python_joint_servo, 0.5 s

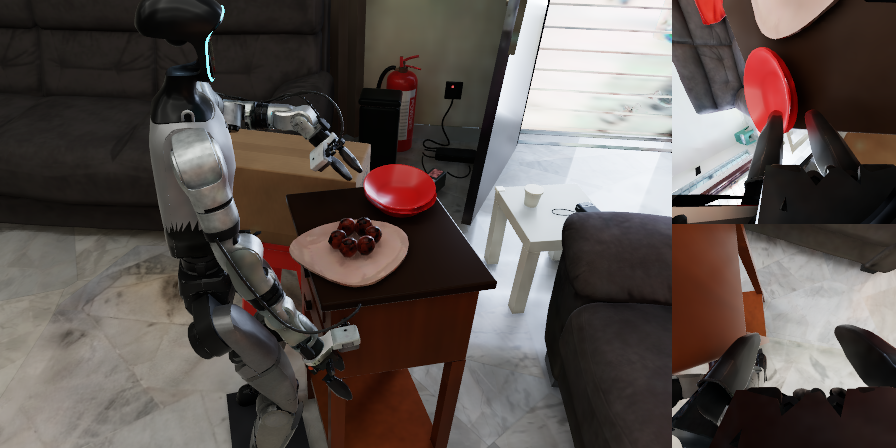R joints -16 -9 -13 75 -2 -7 1, 219 -255 580, 53 -22 -82, -11 -98 19, 78. L joints -25 52 -24 0 35 -12 -44, 346 138 826, 60 -40 -69, -58 37 -73, 24. Camera 27 -937 1509, 20 78 -60, 97 -25 0
right.servo_j([-0.277, -0.152, -0.219, 1.315, -0.029, -0.122, 0.012])
right.gripper.move(0.078)
left.servo_j([-0.440, 0.907, -0.419, -0.002, 0.609, -0.208, -0.768])
left.gripper.move(0.024)

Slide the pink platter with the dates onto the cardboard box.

left.servo_j([-0.271, 0.945, -0.381, -0.090, 0.601, -0.295, -0.609])
